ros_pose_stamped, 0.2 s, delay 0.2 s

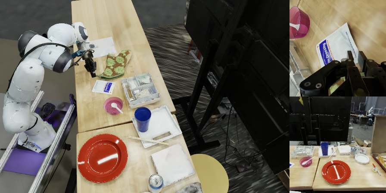R 202 428 51, 36 -59 -72, -72 31 -62, 17. Camera 691 -419 1035, -10 59 -80, 99 16 0
pose: {position: {x: 0.2024, y: 0.4278, z: 0.0506}, orientation: {x: -0.451, y: 0.810, z: -0.374, w: 0.017}}
gripper: {position: 0.0168}

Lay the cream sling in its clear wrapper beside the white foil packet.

pose: {position: {x: 0.2105, y: 0.4284, z: 0.0379}, orientation: {x: -0.500, y: 0.825, z: -0.257, w: -0.050}}
gripper: {position: 0.0405}
